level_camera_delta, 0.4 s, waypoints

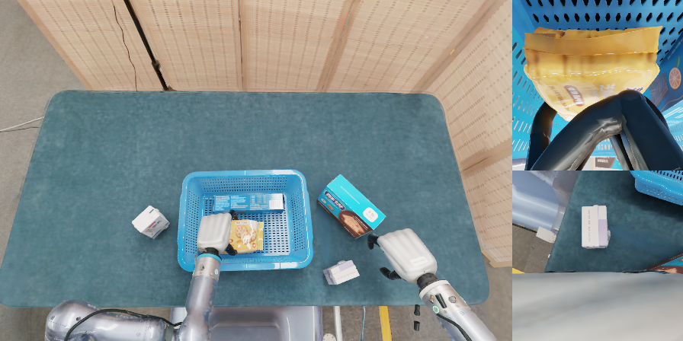R 306 705 59, -32 94 -12, -34 1 94, 46, tips -20 92 120, -34 130 136, -34 78 85, -46 79 69, -62 78 62. L -45 811 132, 64 77 1, -2 0 100, 81, tips 26 80 131, 38 148 134, 37 79 83, 48 81 66, 63 82 57. Camera 856, 2 93 38, 100 -2 0

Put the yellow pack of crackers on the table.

R500500500500500500507t500501499 L502499500500500500480t499505496i501494500
